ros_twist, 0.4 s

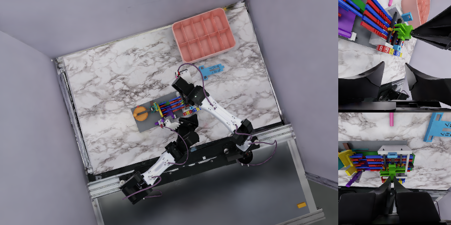R 339 -85 155, 26 2 -97, 9 -100 0, 8. L 233 -70 129, 77 -34 -54, 32 -52 79, 57. Camera 228 49 1462, 5 -1 -100, -29 -96 0

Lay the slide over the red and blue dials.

right_twist: {linear: {x: 0.003, y: 0.000, z: -0.017}, angular: {x: 0.00, y: -0.01, z: -0.01}}
right_gripper: {position: 0.000}
left_twist: {linear: {x: 0.000, y: 0.000, z: 0.000}, angular: {x: 0.00, y: 0.00, z: 0.00}}
left_gripper: {position: 0.057}
